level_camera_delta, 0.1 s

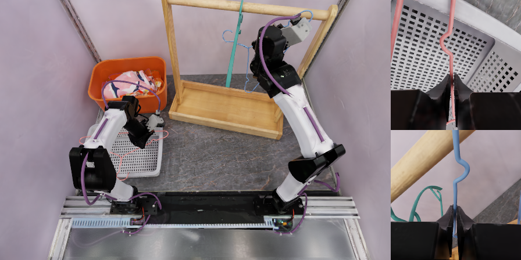R 224 464 628, 42 3 91, 71 61 -35, 4. L -258 838 415, 31 95 -2, 47 -17 -87, 4. Camera 956, -3 86 50, 100 3 0

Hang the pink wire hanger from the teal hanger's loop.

R504498500501501501496 L500500500500500500496
